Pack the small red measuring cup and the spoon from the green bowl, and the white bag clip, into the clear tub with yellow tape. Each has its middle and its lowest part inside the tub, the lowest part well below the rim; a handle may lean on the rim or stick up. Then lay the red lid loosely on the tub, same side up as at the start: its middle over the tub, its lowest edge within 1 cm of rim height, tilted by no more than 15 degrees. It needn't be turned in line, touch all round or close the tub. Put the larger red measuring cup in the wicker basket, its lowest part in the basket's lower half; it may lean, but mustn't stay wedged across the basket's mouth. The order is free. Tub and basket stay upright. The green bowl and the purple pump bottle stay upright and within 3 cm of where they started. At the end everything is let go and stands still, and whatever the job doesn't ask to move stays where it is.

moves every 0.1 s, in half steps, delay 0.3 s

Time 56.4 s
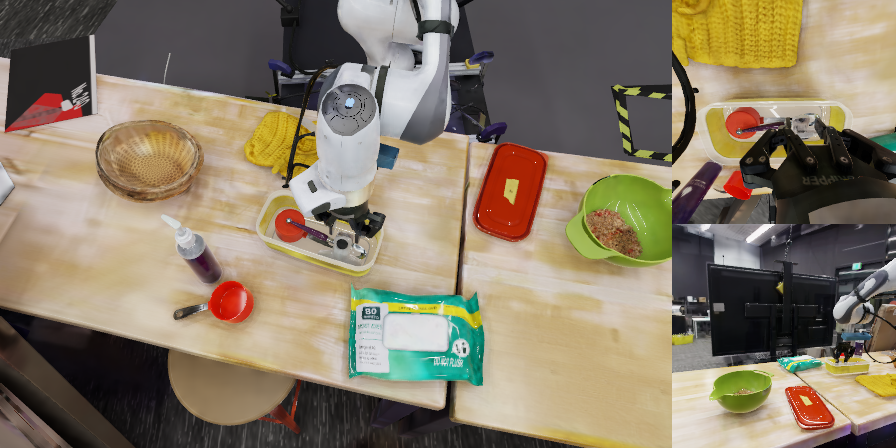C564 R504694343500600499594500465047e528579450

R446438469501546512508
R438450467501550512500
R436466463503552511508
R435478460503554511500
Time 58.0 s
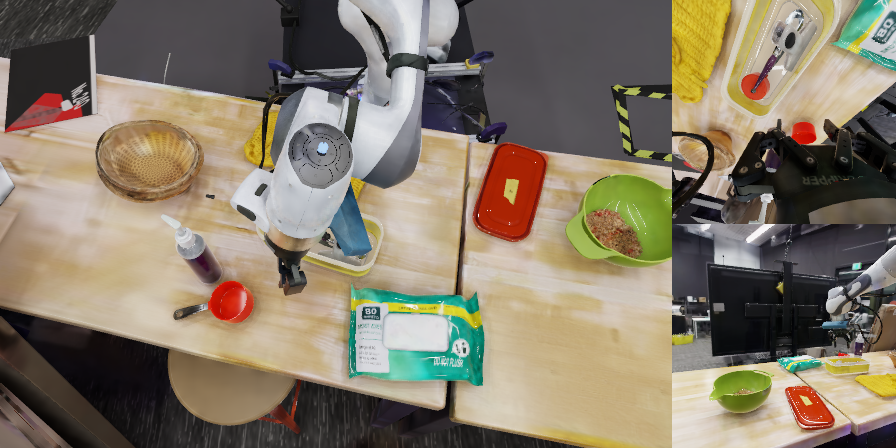C564 R473679320475597506521511403076e522585428

R453522465505540507500
R463520468505534507500
R469516474504528505500
R471514478504526505500
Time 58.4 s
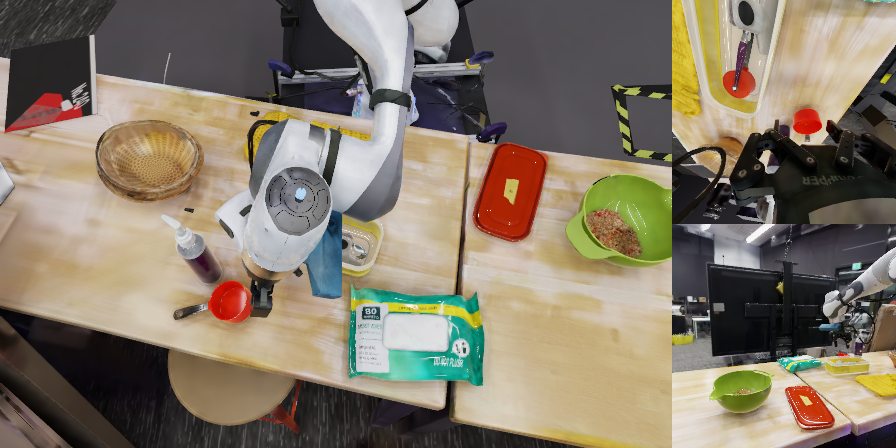C564 R464683314472595512495511401083e519590418

R474512481504522505500
R478510486505518503500
R482510490505516503505
R484510491504516502505
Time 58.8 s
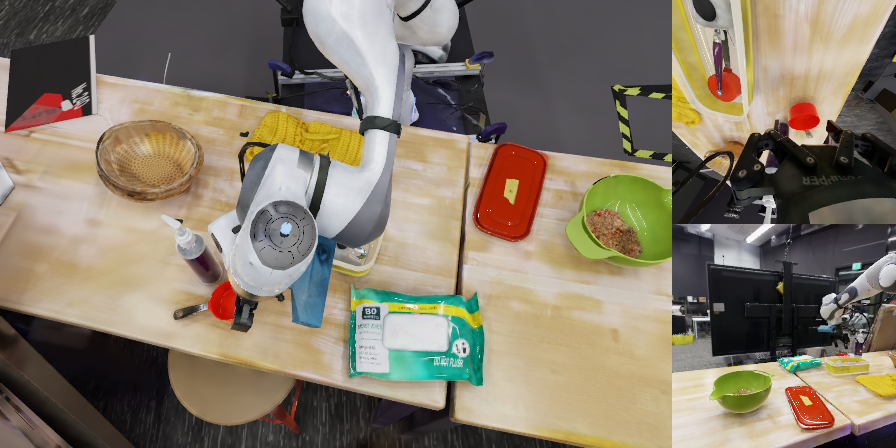C564 R460685310471594515481510402083e517595412

R483510493504514502505
R483512493504514500500
R486510497504512500500
R492508498505508498500
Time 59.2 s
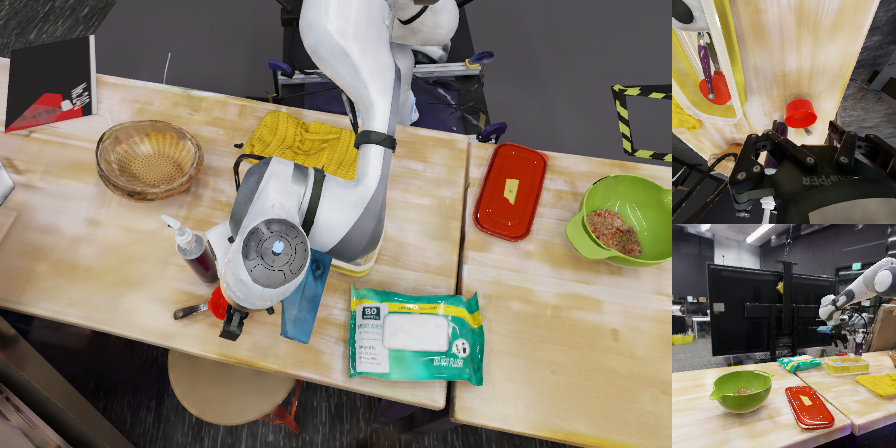C564 R458686308470594517473509404088e516597408

R497508501505504498500
R500506504505502498500
R502504505506502497500
R501504507506502497500
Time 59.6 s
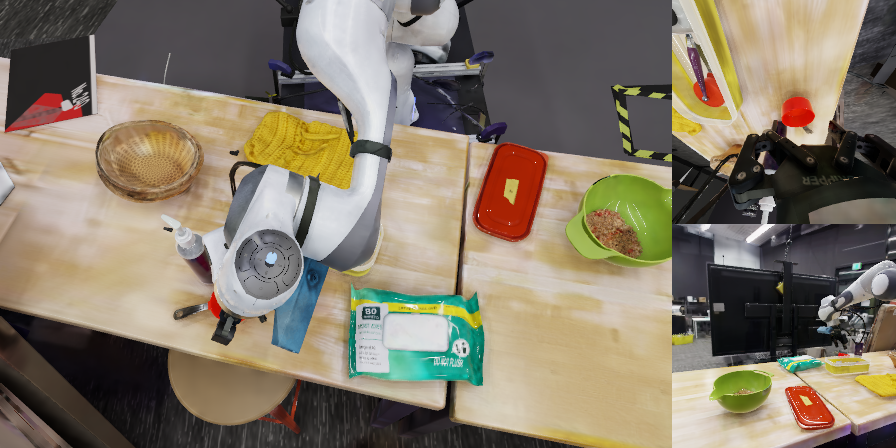C564 R456686306470594518469508405088e515599406

R500504504
R499504502
hold
hold
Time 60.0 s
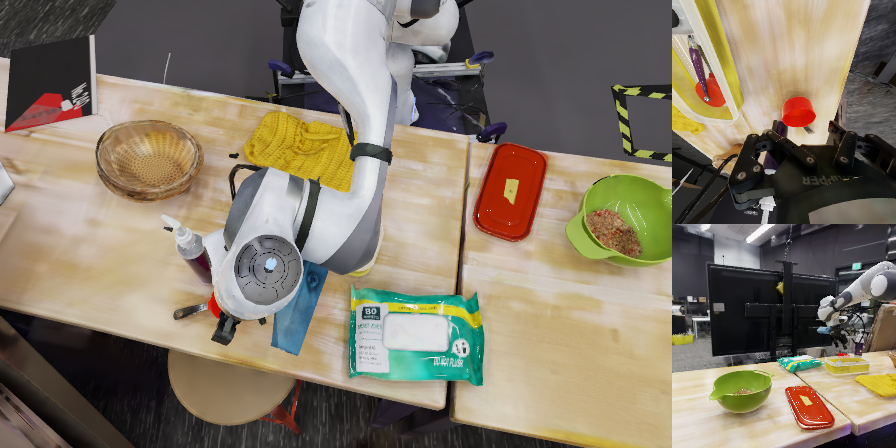C564 R456687307470593520468510406088e515600405

R504500500
R504500500
hold
hold
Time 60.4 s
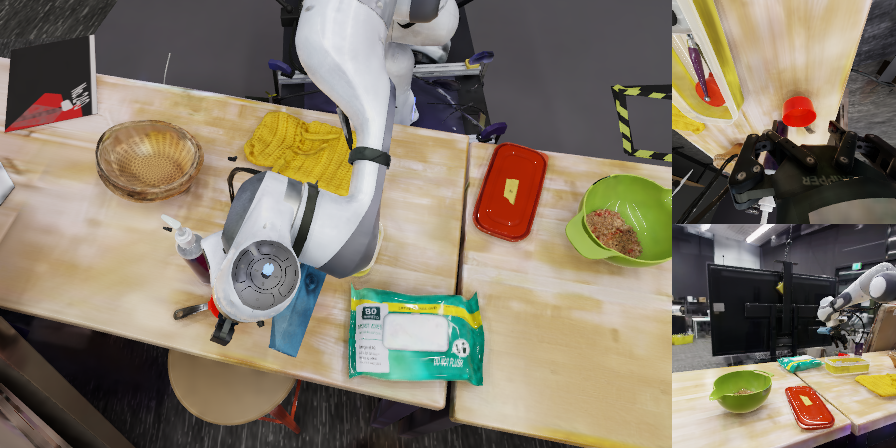C564 R456687307470593521468511406088e515601404

hold
hold
R496516503
R493532505
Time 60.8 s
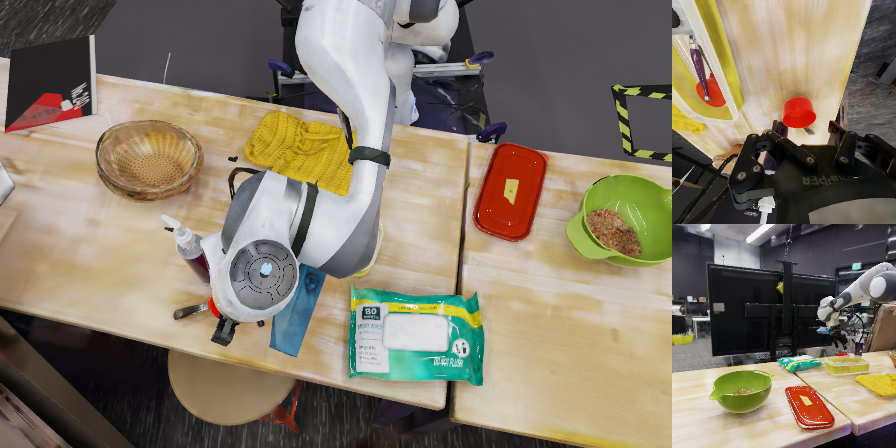C564 R456687307471593521468511406088e515601404

R488550509
R485558510
R485558508
R487550507
R491536504
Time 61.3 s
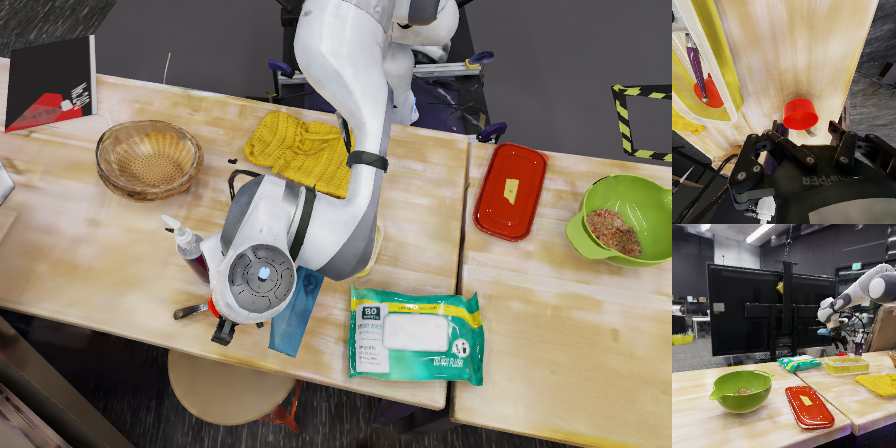C564 R455691308471593523468513406088e515602404

R493528505
R494524503493500501500
R493524505493500501500
R493526505
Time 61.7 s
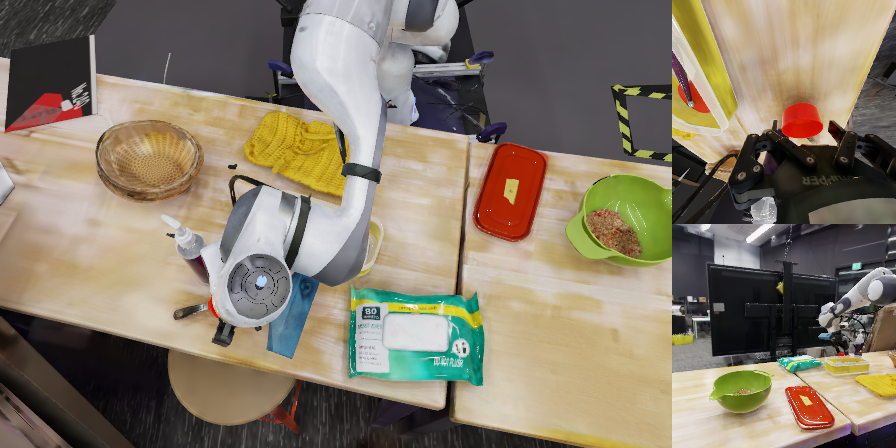C564 R454697309471593523468514406088e514603403

R493526508
R494524506
R495520504
R497514501
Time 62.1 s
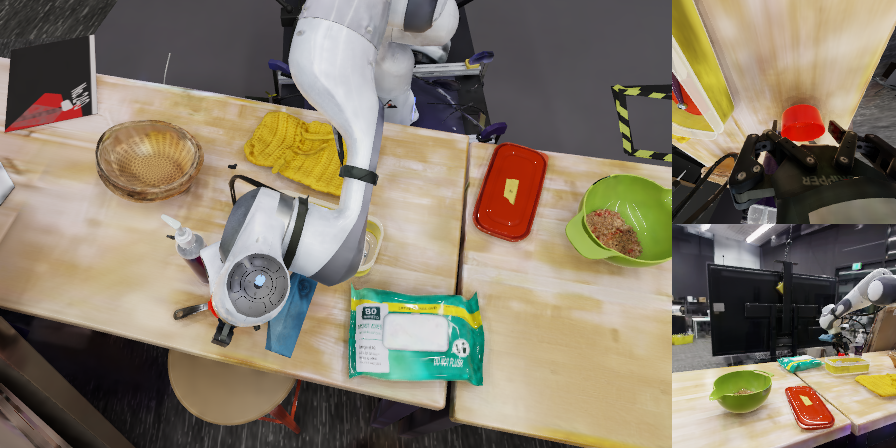C564 R453700310471593522469513406088e514603403

R498510499496502500460
R498510499496502500460
R498510499496502500460
R498510499497500501460
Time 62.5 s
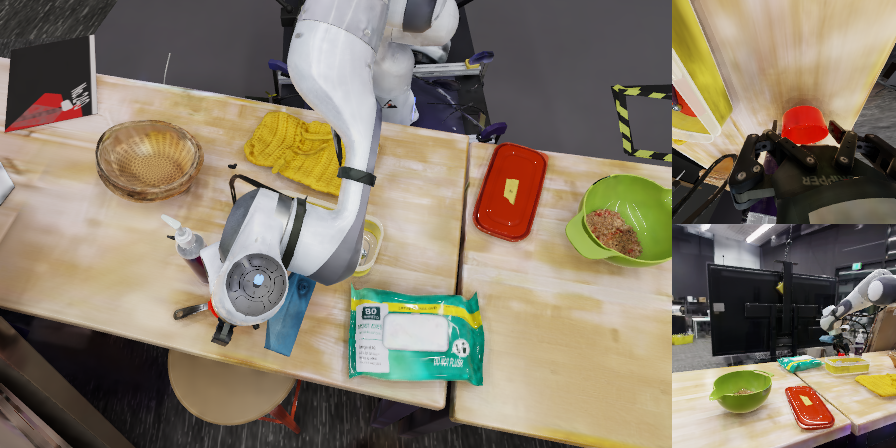C564 R452701310471593522469513406086e513603403

R500510500497500501460
R502510501497500501460
R502510501497500501460
R503510504
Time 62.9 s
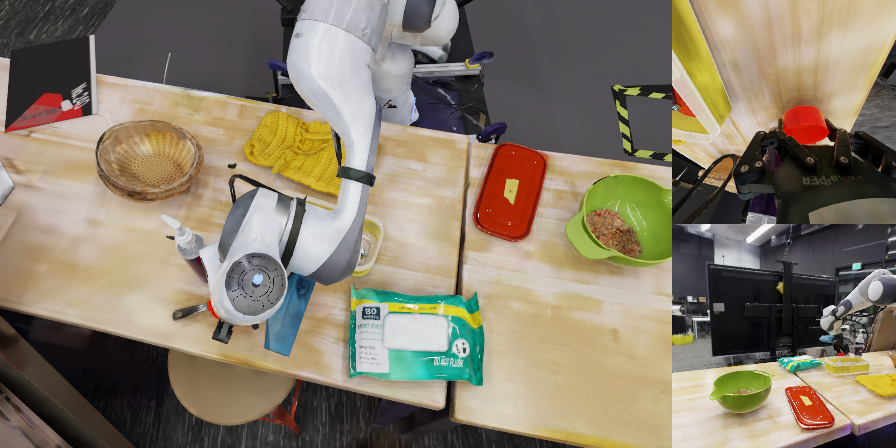C564 R452701310471593521469512406072e513603403

R503510504
R504508505
R504508505
R504508505
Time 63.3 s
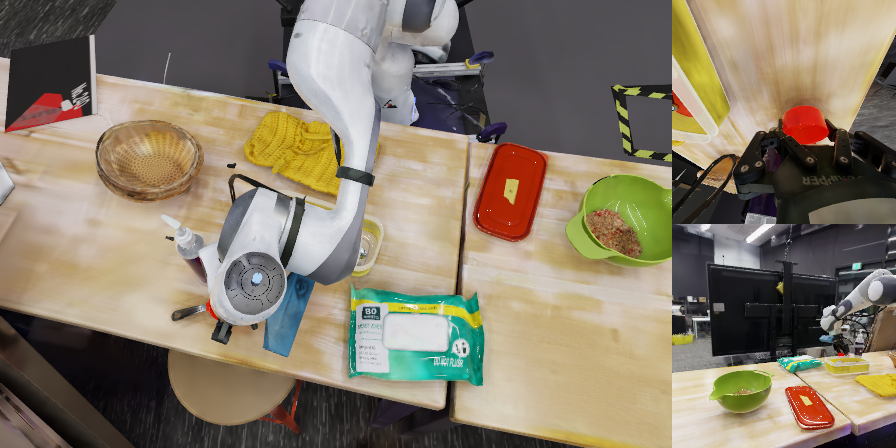C564 R451701309471593521469511406072e513603403

R504508505
R504508505
R504508505
R504508505
R504508505
R504508505
R504508505
R510486503499498502490
R517462502500494500490
R530438512497478501490
R542414523497464501490
R548410542496452503490
R551412557498448504490
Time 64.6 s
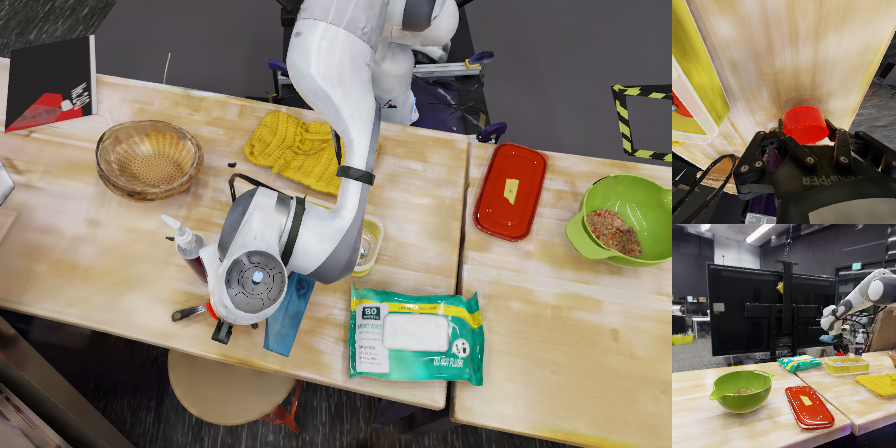C564 R452700309471594519470511405072e514601405

R549426570498444504490
R543438576500442504490
R534446580499440506490
R529452581497440505490
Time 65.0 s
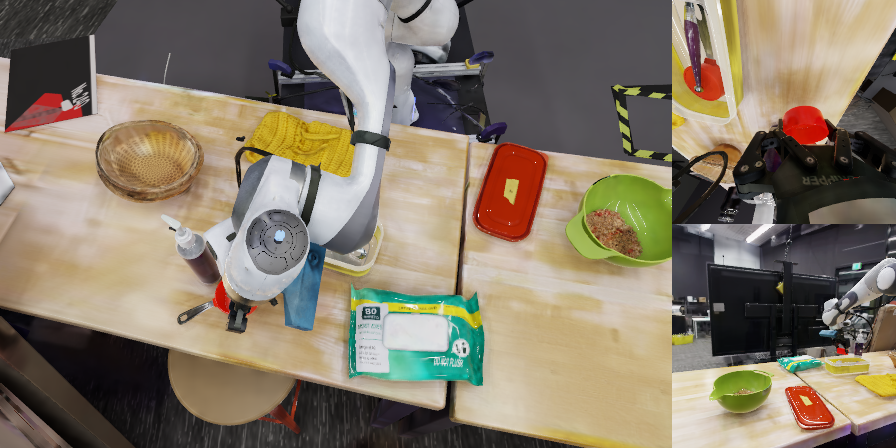C564 R458689312468594510492508401072e517593415

R521454584497440505490
R512454586497442505490
R505454587496442507490
R501456587496442507490
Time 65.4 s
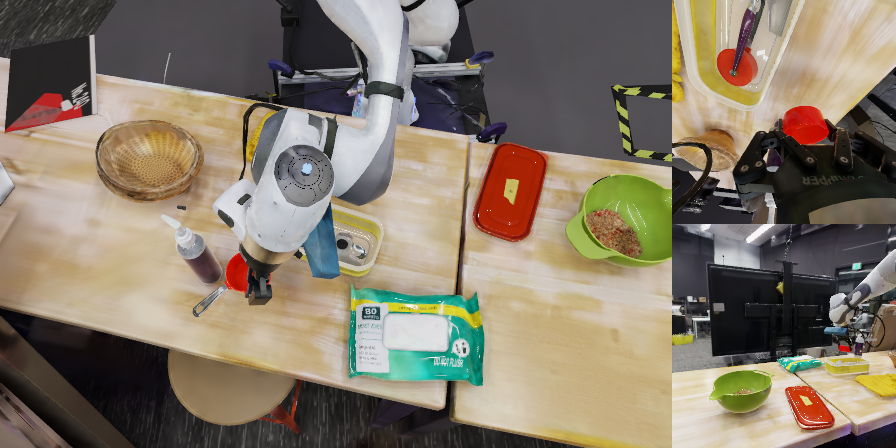C564 R463684320467594499520506402072e521585429

R495458588496440507490
R491460588497440505490
R488462589495442504490
R489464587495442502490
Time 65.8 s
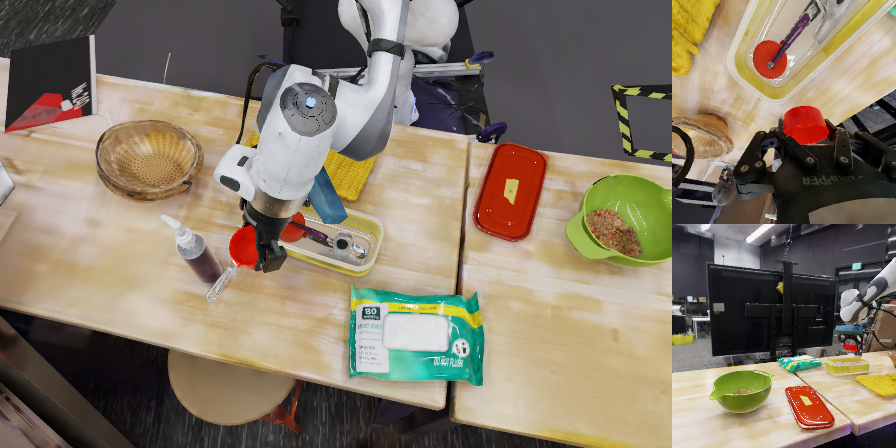C564 R463679331467594488546504411072e524580445

R486466585495442502490
R482468584495442502490
R478470579495442502490
R475474575493440501490
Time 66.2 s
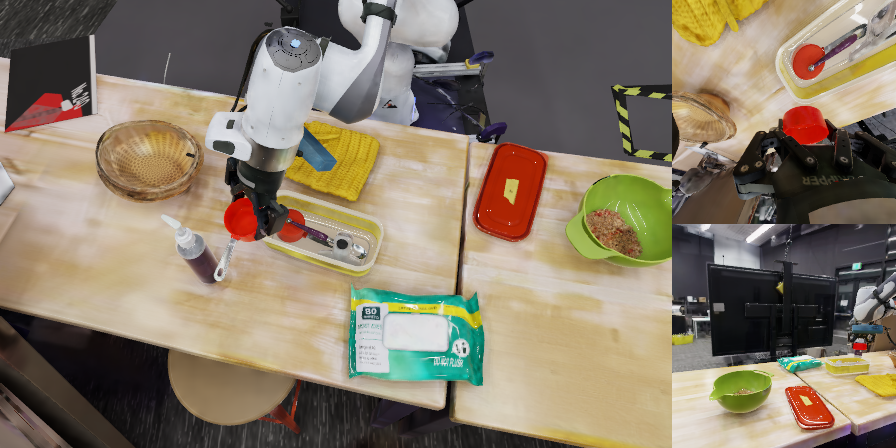C564 R459676343471593478568504427072e526579459

R467476569492440502490
R461480568492440502490
R453482561492442502490
R446484557493442501490
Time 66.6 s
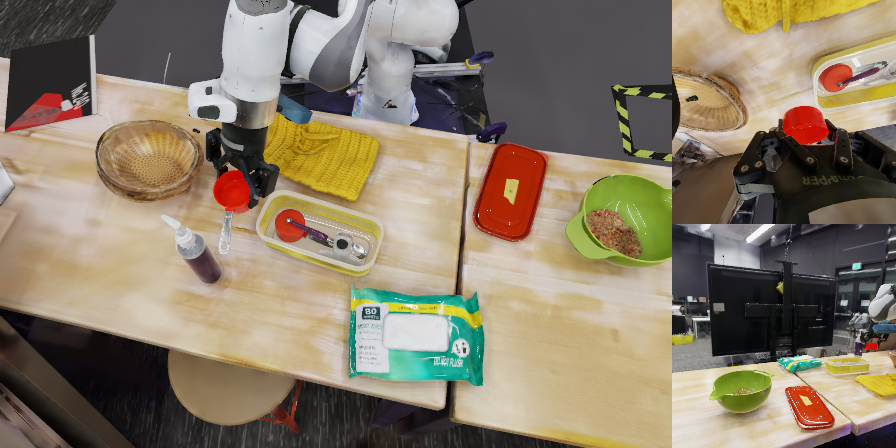C564 R453674355478593469585503448072e525580472

R461486538495454502490
R456488535496456500490
R449488531497456501490
R444486529498460499490
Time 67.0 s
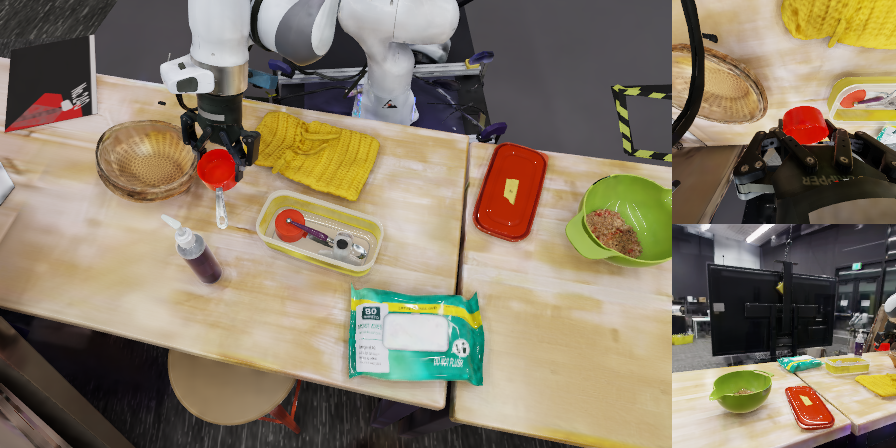C564 R444674366485591462596503471072e521582481

R429486530498460499490
R421486528497460501490
R414488529497458501490
R433486518499468502490
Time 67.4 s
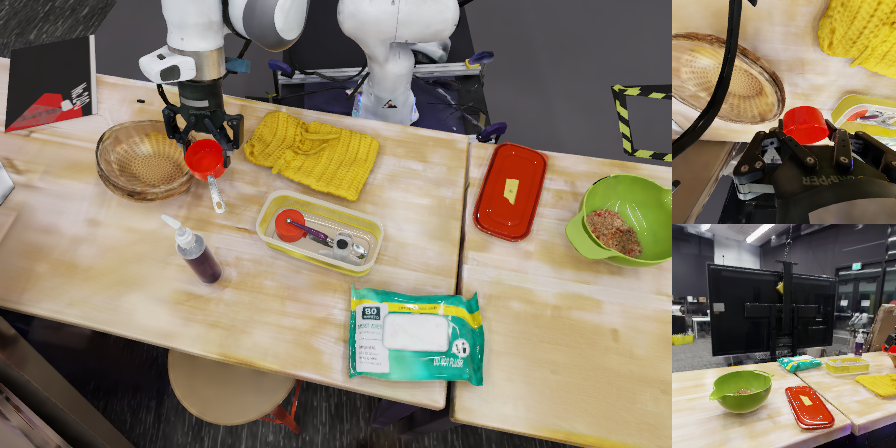C564 R436676372493591459599502488072e516584484

R429488518499470502490
R424492518501468503490
R410496524501464503490
R424492518501472503490
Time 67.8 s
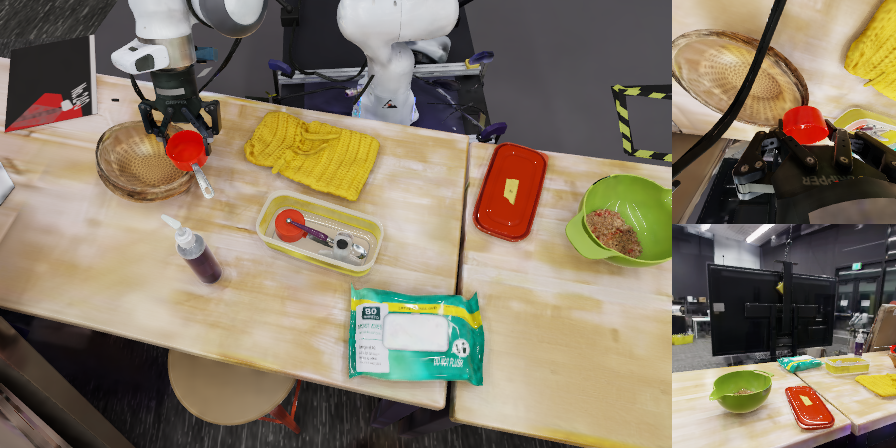C564 R427677377500590455600502503072e509586485

R419492520501470503490
R418496522502468505490
R412500523500466504490
R417508523500470504490
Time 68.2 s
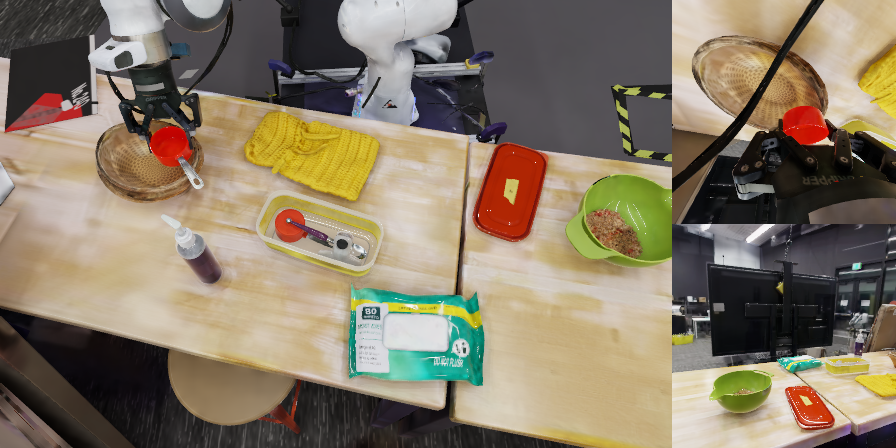C564 R417680382506589455599502516072e502588483

R429512518501474503490
R441512513499476502490
R449512511499478502490
R459502508499484502490
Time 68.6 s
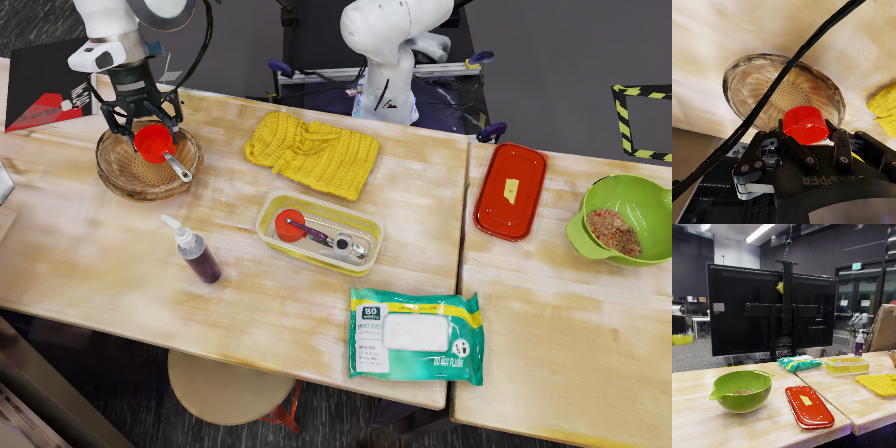C564 R407684386510589456596503528072e494591481

R465506511502488505490
R468508512503490506490
R473510513503492506490
R473514513505492507490
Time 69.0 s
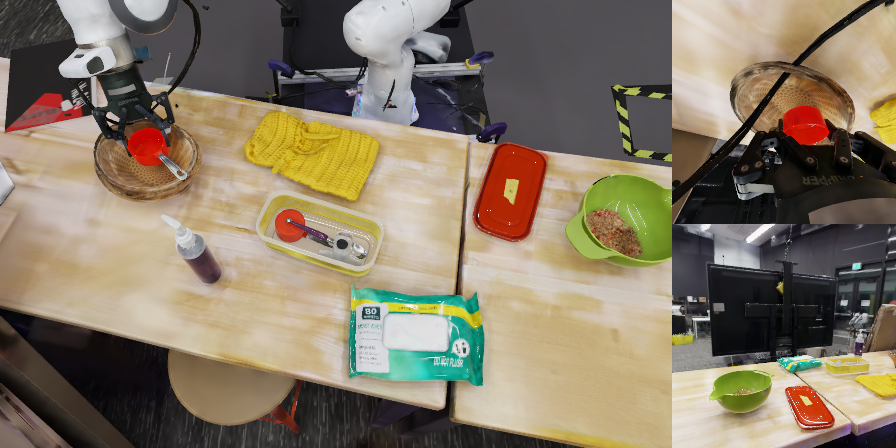C564 R404687386515588455594502534072e488595482

R472516514505492507490
R470518513507492508490
R469520515506492510490
R469514515506492510490
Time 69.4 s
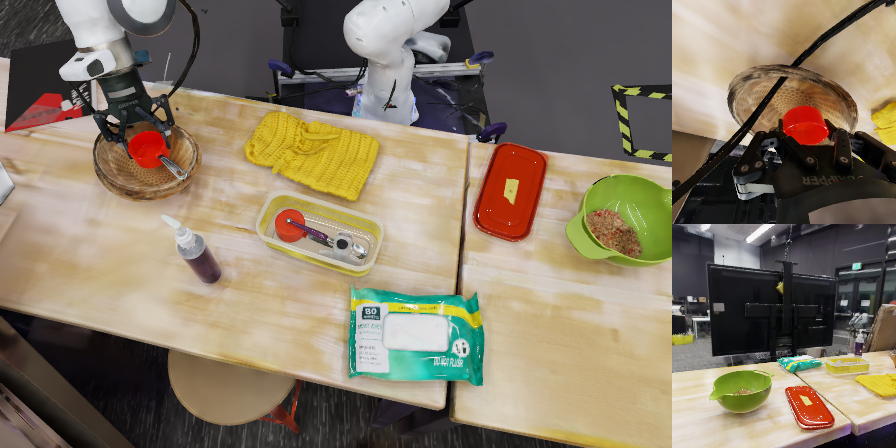C564 R404689386516587454594501535072e486597483

R469508515506494510490
R470504513504494509490
R471500512504494509490
R471498512504494509490
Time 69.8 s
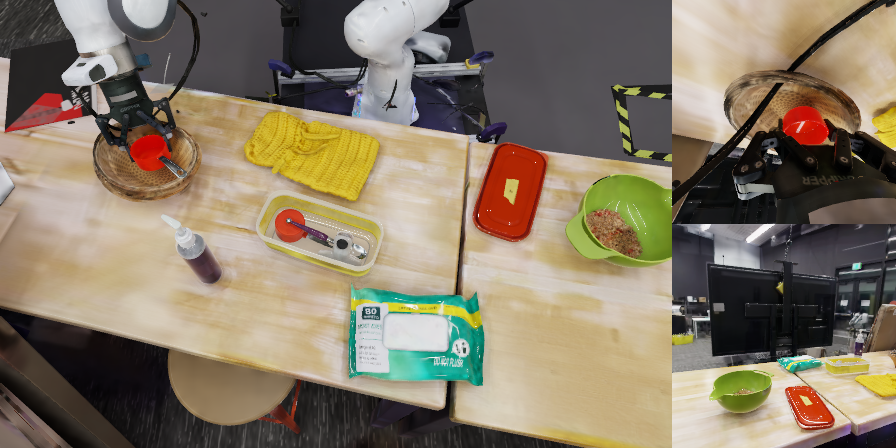C564 R403691386517588455593501536072e485597483

R472498510504494509490
R476496507502496508490
R483494502
R489494499
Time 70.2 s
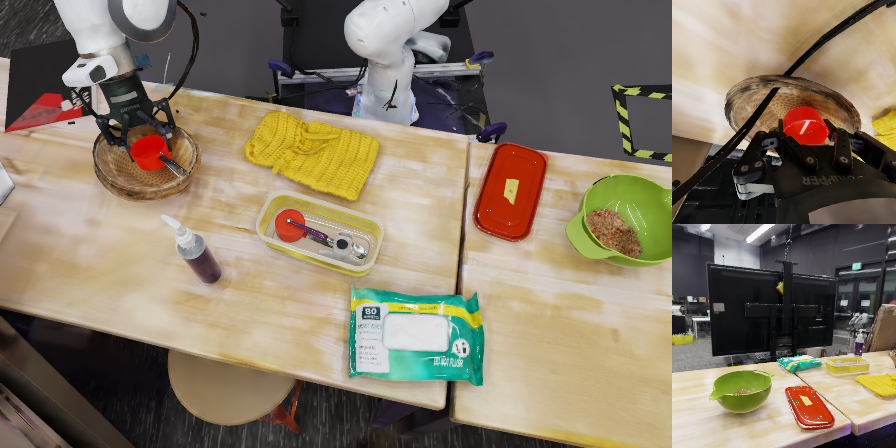C564 R402692387516589456593502537072e485598483

R496494495
R500494496
R501494494
R502496496
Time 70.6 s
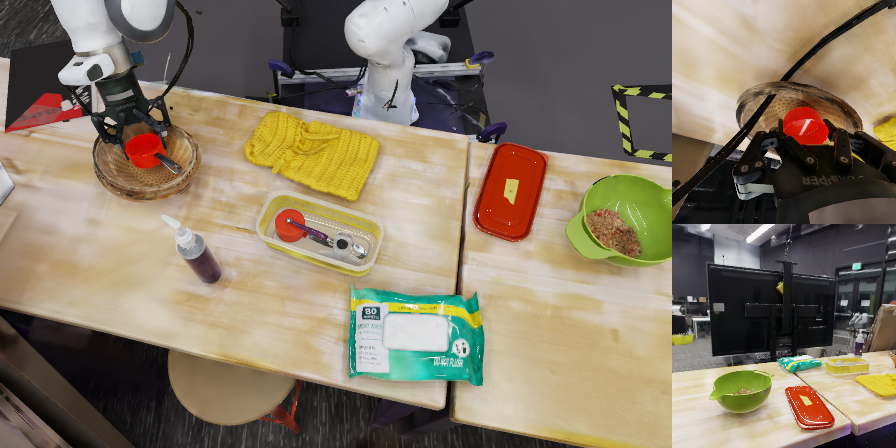C564 R400692388514589457592504538072e484598482

R502496496
R504496497
R504496497
R504496497
R504496497
R504496497
R504496497
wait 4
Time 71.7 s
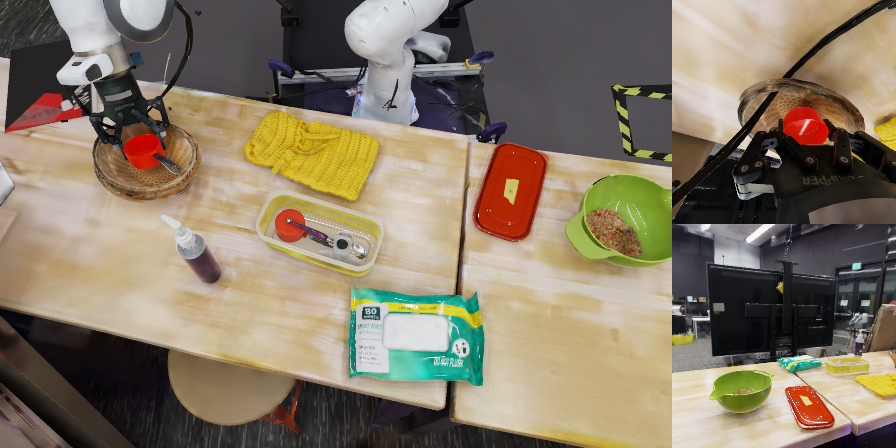C564 R400691387514589457592505539072e484598482

R501500503501502498514
R501500503500500500514
R501500503500500500514
R501500503500500500509
hold
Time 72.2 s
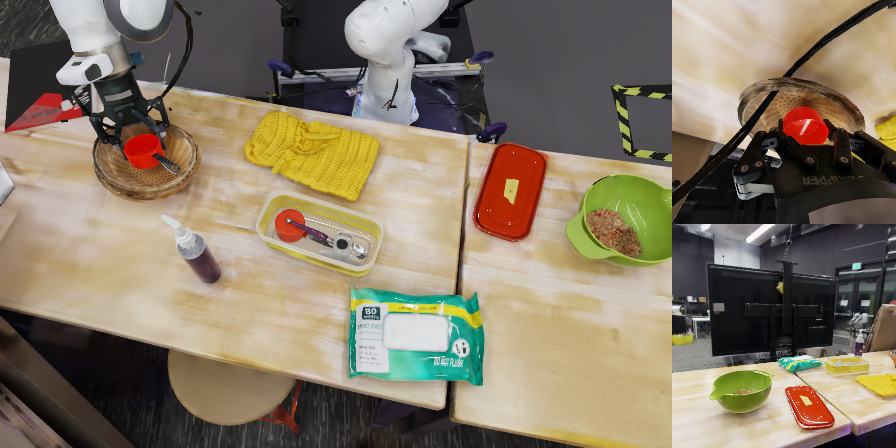C564 R400691387514589457592504538076e484598483

hold
hold
R503502499
R503502499
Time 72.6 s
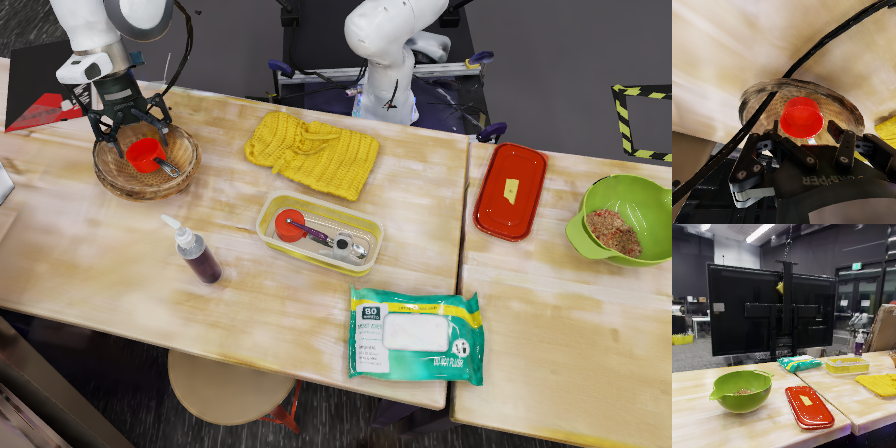C564 R399691387514589456593504538086e484598483

R503502499
R503502499
R503502499
R502502501
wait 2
R507478499
R513452498503502499500
R549430490504506500500
R581418485509512500500
R598438487513514500495
R604472493520514502495
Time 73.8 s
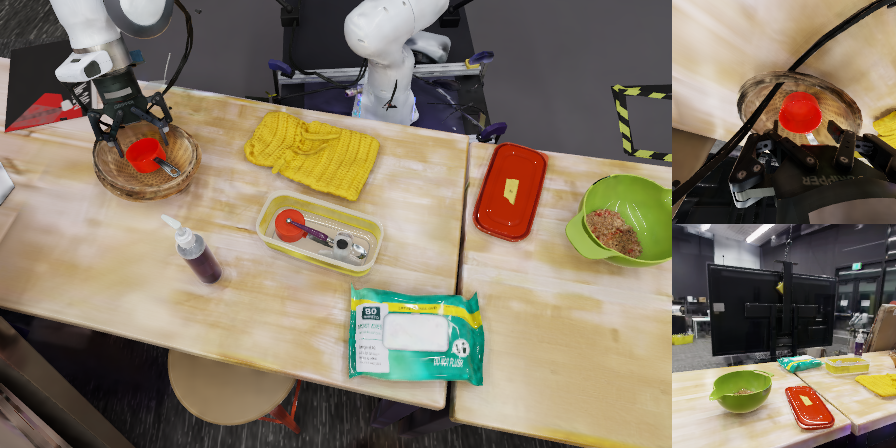C564 R402686385514588455593504538086e488596483

R600500495522516501500
R573514499518514501500
R566514495513514500500
R568512491511516501500
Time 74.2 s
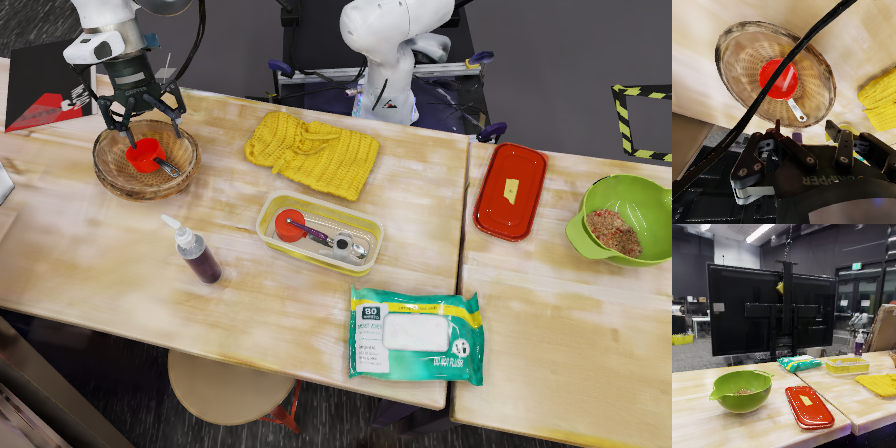C564 R417675381513589457594502533080e498590484

R577508487508516502500
R562508490507514504500
R566506488507512504495
R570504488507512504495
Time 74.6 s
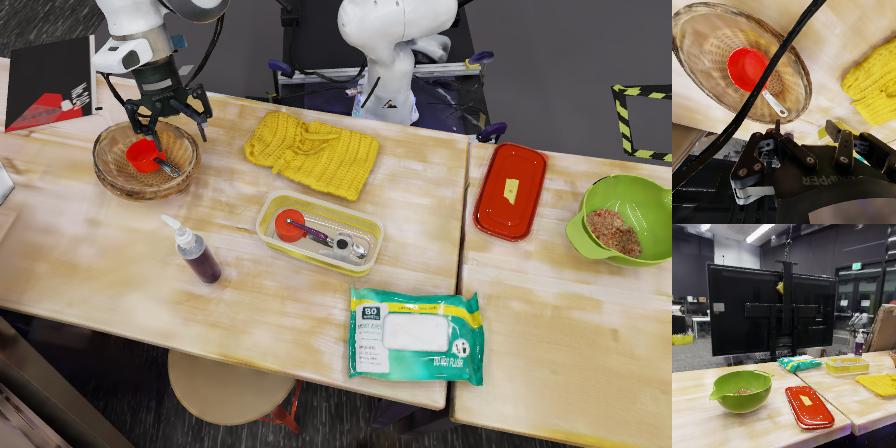C564 R429675379512592462596499528080e506587483

R581502485507514504500
R565502490505512503500
R567502489505512503500
R571502491505512503500
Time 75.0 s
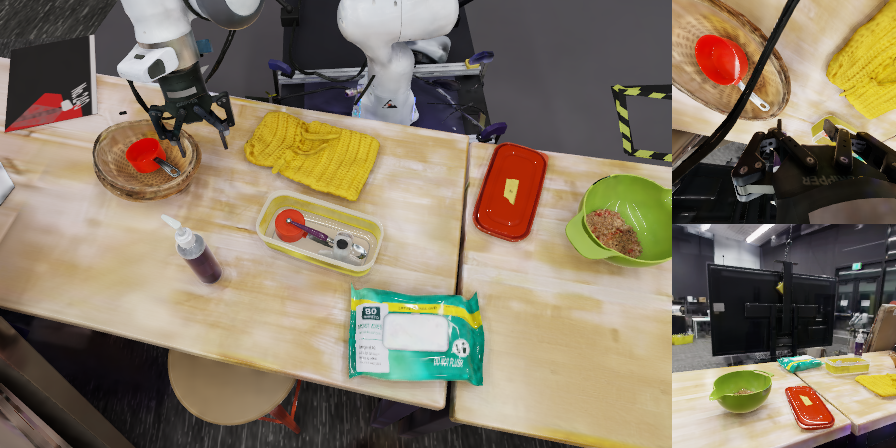C564 R440675376510593465597498522075e512585485

R580502486505514503500
R567504490504512505500
R567506489504512505495
R572506489504512505495
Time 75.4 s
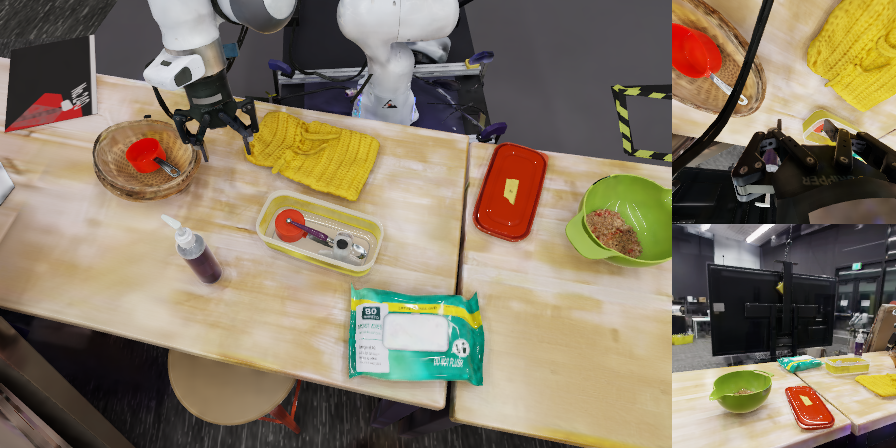C564 R452674372509594468598497517075e516585487

R580506486505514503500
R564506491504512505500
R565508490504512505500
R567510489506512506500
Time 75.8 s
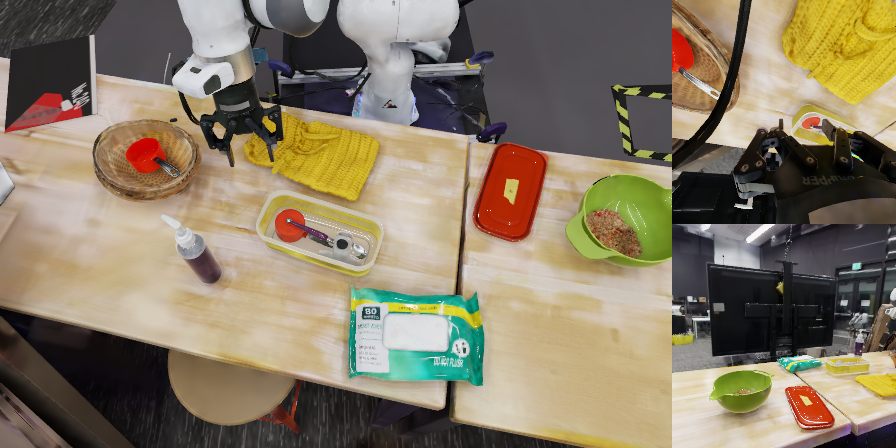C564 R464673369508595470599496512070e519585489

R578510485507514504500
R562510490504512505500
R563510489505512503495
R567510489505512503495
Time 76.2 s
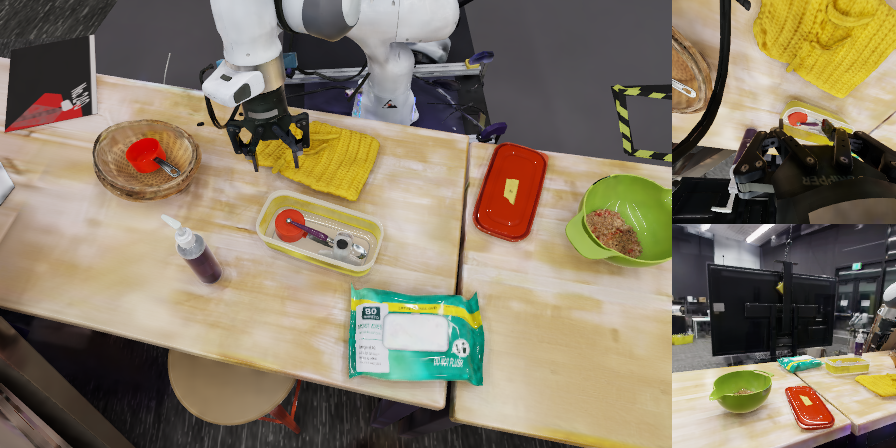C564 R476673366506596473600496507070e522585490

R578510485505514503500
R566510488505512503500
R571512486504512500500
R578512483504512500500
